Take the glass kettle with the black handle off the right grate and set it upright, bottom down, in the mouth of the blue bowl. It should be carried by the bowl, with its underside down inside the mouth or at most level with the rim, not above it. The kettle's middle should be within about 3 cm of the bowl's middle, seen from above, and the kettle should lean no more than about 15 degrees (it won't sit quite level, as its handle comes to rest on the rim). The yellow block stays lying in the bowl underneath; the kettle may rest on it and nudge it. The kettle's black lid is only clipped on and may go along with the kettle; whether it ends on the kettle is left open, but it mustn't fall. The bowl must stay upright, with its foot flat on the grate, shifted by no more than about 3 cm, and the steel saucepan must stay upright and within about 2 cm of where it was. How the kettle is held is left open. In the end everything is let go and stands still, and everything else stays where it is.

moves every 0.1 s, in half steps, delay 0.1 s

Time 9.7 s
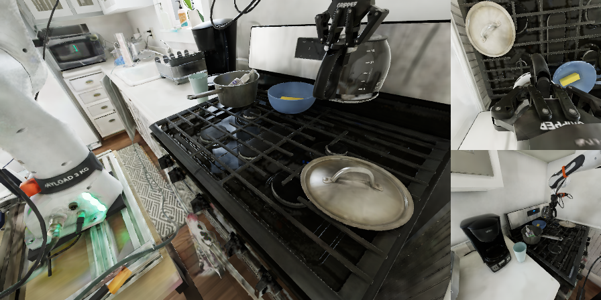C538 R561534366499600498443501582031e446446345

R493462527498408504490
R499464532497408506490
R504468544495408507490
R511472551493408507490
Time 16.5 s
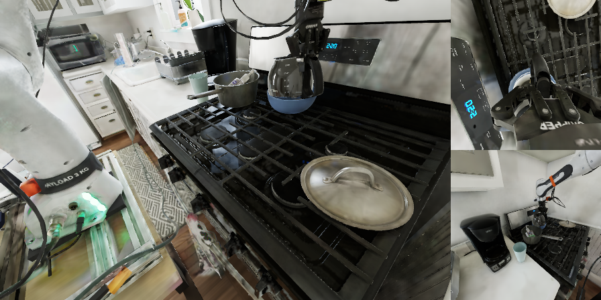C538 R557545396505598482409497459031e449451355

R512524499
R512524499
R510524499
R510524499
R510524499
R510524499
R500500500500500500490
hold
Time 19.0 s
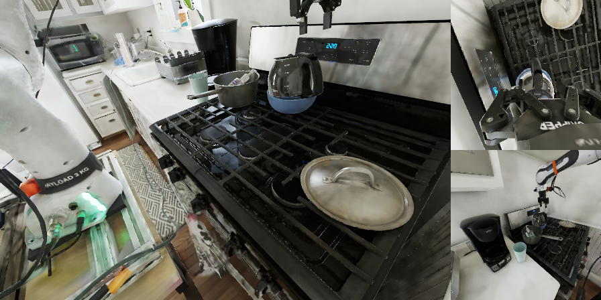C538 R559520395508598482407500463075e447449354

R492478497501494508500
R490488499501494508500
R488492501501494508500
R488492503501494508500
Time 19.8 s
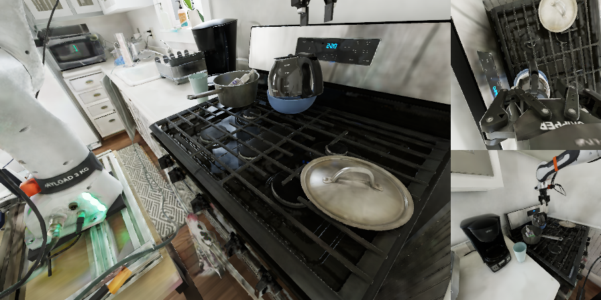C538 R558517394506598482408498461075e447449354

R501502506
R500504504
hold
hold
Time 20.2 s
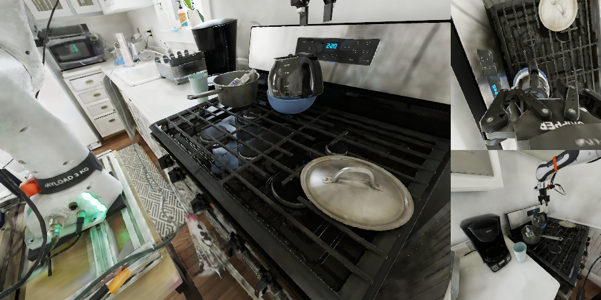C538 R558518395505598482408497460075e447449354

hold
hold
hold
hold
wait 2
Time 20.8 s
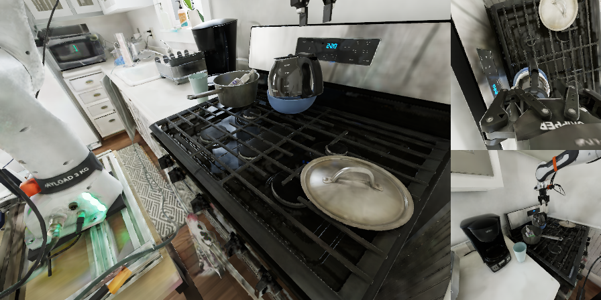C538 R558518395505598482408497460075e447449354

hold
hold
hold
hold
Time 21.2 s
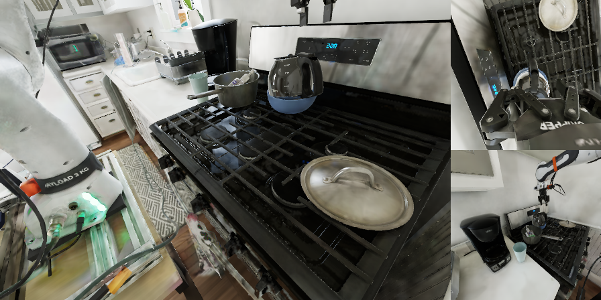C538 R558518395505598482408497460075e447449354

hold
hold
hold
hold
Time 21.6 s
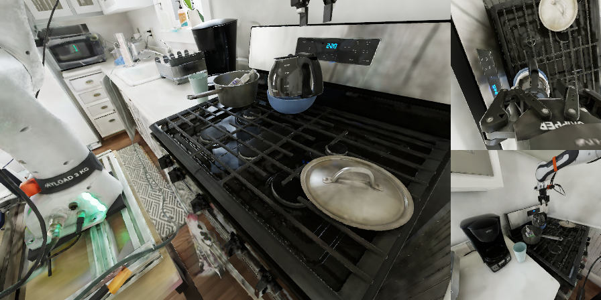C538 R558518395505598482408497460075e447449354

hold
hold
hold
hold
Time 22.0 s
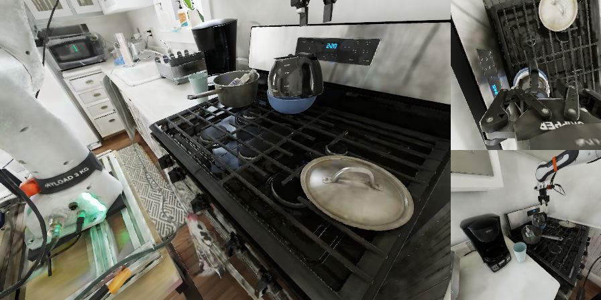C538 R558518395505598482408497460075e447449354

hold
hold
hold
hold
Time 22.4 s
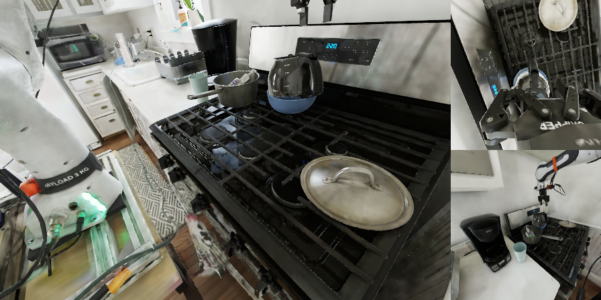C538 R558518395505598482408497460075e447449354

done
